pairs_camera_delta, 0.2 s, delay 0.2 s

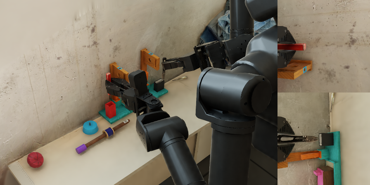R 110 -111 1371, -55 1 83, -77 38 -52, 19. L -99 -32 1246, -64 -33 70, 76 -40 51, 14. Camera 904, 0 -79 -61

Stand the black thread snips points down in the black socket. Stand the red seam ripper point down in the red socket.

R: position x=-10 y=+0 z=+8 rotation rx=+0.7 ry=-0.5 rz=-0.4 grip=-19 | L: position x=+0 y=+1 z=+0 rotation rx=+0.0 ry=+0.1 rz=-0.2 grip=-14
